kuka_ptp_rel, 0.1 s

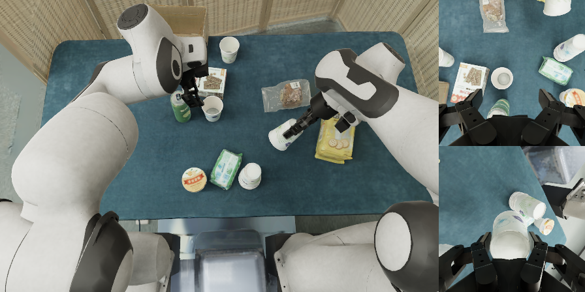R joints 19 -13 -28 -148 26 115 67, 354 -199 196, -24 52 -82, -64 55 53, 58. L joints 1 -12 -15 -139 -29 130 46, 452 73 259, 3 -34 -94, -100 -7 -1, 85. Camera 17 15 1063, 31 0 -95, 0 -100 0

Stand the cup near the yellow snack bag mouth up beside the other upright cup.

R: PTP_REL {A1 0.24, A2 2.11, A3 -0.73, A4 1.62, A5 3.72, A6 -2.69, A7 -0.43}
L: PTP_REL {A1 -0.87, A2 -0.87, A3 1.21, A4 -0.50, A5 -4.80, A6 -1.00, A7 3.08}
L: GRIP(85.0)
